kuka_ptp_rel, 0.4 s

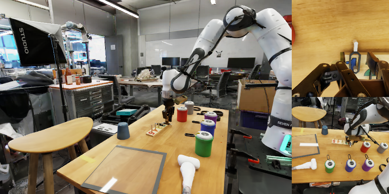R joints -20 32 13 -121 -14 151 10, 565 -65 35, -1 0 -100, 12 99 -1, 37. Camera 251 832 426, 46 -86 -23, -88 -48 -1

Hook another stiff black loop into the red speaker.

PTP_REL {A1 0.13, A2 0.05, A3 -0.16, A4 -0.02, A5 0.12, A6 0.13, A7 -0.10}
GRIP(36.8)
